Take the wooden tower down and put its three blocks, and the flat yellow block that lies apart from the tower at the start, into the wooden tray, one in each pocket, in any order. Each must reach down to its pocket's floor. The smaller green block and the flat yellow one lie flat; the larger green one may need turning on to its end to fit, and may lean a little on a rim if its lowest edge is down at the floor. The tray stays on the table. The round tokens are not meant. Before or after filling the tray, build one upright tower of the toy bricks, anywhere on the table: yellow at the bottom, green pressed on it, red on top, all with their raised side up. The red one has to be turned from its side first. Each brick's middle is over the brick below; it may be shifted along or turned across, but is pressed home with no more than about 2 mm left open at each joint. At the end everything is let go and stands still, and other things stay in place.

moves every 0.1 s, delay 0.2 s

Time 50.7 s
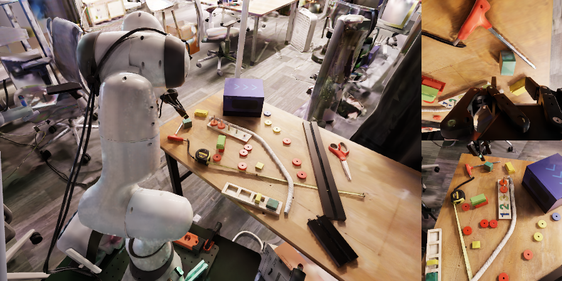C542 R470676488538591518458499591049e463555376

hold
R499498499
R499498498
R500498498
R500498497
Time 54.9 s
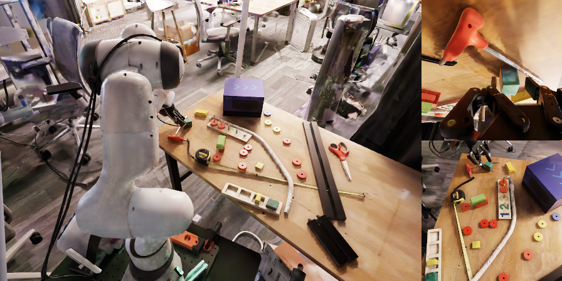C542 R470688489552582523460500592049e459562384

R500499498500500500460
R500499498500500500465
R500499498500500500473
R500499498500500500473
R500499498500500500473
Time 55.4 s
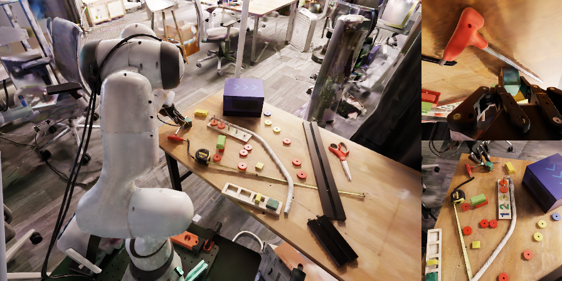C542 R470688489552582523460500592027e459562384

R500499498
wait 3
R501487499499499500490
R501475499497497500490
R509463484488486500490
R516456467479477501490
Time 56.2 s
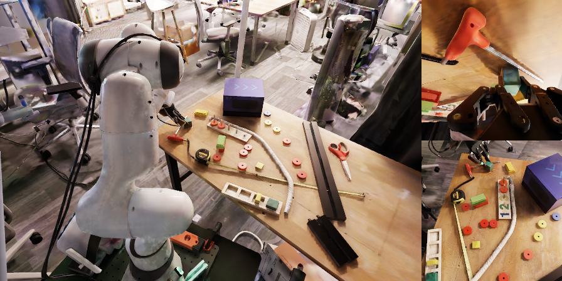C542 R470686489552582524459500591027e459560381

R526463446472470501490
R533472434470467502490
R535483426469465502490
R533491423468463503490
R531494424468463503490
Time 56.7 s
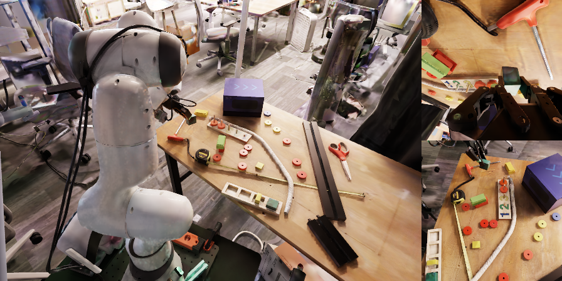C542 R480674474546587515432525569027e462551368

R530493426469463504490
R530492428469463504490
R530491429470463504490
R532490429469463503490
R533489428469463502490
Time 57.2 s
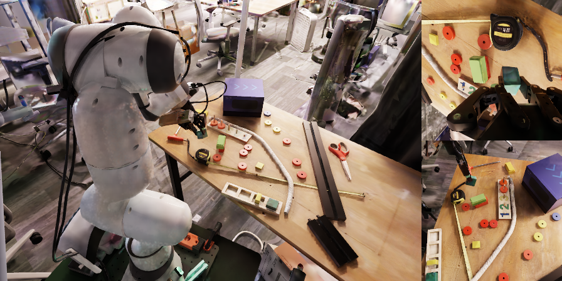C542 R492673448541591499410540518027e462544352

R534488428468463502490
R534488429468464503490
R534488429468464503490
R534487430469464503490
R536488431469464502490
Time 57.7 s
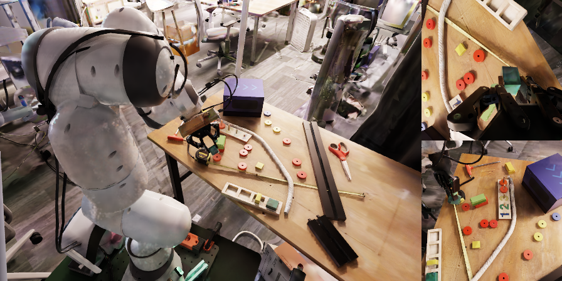C542 R505671423544588483415534460027e460541339

R538489432469463501490
R536501437470464501490
R533512443470465501490
R523521462479475501490
R514527480487485502490
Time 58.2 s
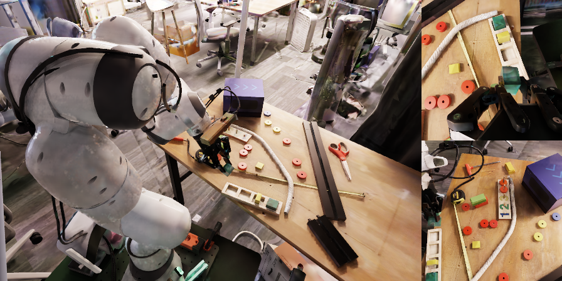C542 R517672398553580472443509418027e458540330

R508519497494493502490
R507512505497496502490
R507506508
R508503509
R508501509
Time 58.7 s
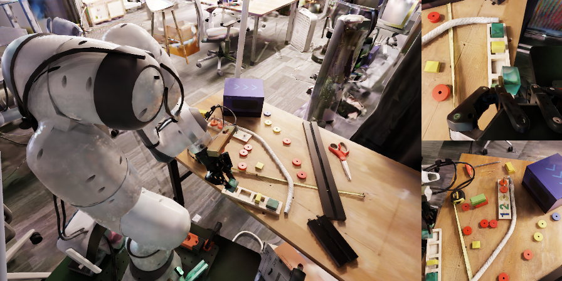C542 R518679391556577470454499411027e459540330

R508501509
R508500509
R507500508
R504501505
R502501503
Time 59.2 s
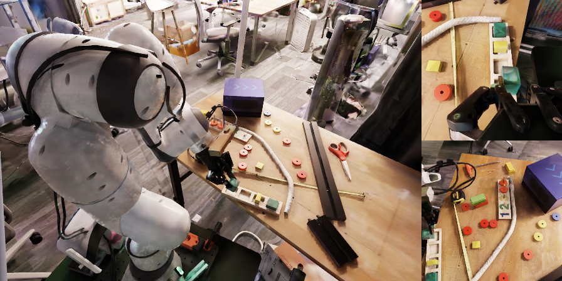C542 R520679392556577471454499411027e460540332

hold
hold
hold
R499498499
R499498499
